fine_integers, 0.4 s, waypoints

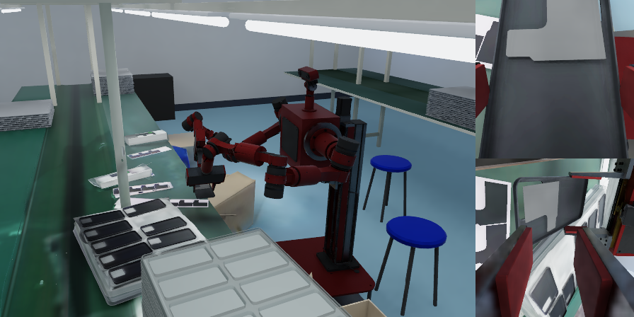R 561 19 172, 7 82 -56, -3 57 82, 25. L 568 163 112, 2 -61 -79, -100 -3 0, 79. Base. Camera 771 1837 862, -20 -92 -34, -98 21 0
56117,1924,17204,31,27135,14274,2453,56807,16308,11171,18715,-18176,6367,7870,0,0,0

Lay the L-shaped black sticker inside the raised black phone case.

56117,1924,17204,50,27147,14280,2556,61193,19744,10014,23790,-14450,6458,6372,-25,0,1
